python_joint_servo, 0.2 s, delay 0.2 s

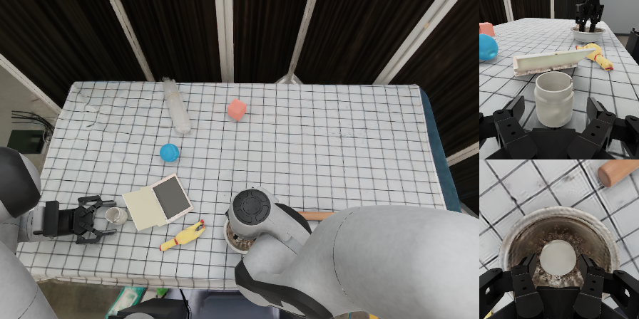R joints -10 11 40 -158 -29 165 47, 308 -26 35, 0 0 -100, -57 -82 0, 54. L joints 15 46 35 -128 -65 81 136, 323 383 25, 23 -92 -32, -97 -24 -1, 77. Camera 204 -8 830, 38 2 -92, 6 -100 1
right.servo_j([-0.181, 0.200, 0.690, -2.754, -0.504, 2.875, 0.814])
right.gripper.move(0.054)
left.servo_j([0.270, 0.800, 0.619, -2.232, -1.130, 1.420, 2.370])
left.gripper.move(0.077)

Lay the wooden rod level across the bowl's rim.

right.servo_j([-0.264, 0.141, 0.804, -2.770, -0.370, 2.849, 0.717])
left.servo_j([0.284, 0.800, 0.630, -2.215, -1.112, 1.403, 2.366])
left.gripper.move(0.085)
